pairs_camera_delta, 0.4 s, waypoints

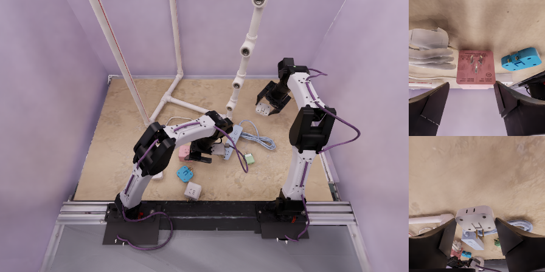R 289 -137 934, -9 27 96, 74 66 -12, 71. L -69 64 873, -36 43 83, -5 88 -47, 83. Camera 855, 0 -48 -88

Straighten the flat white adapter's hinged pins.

R: position x=-12 y=+6 z=-23 rotation rx=+2.4 ry=-1.8 rz=+3.2 grip=-41 | L: position x=+27 y=-17 z=-56 rotation rx=+7.0 ry=+5.8 rz=-16.8 grip=-11
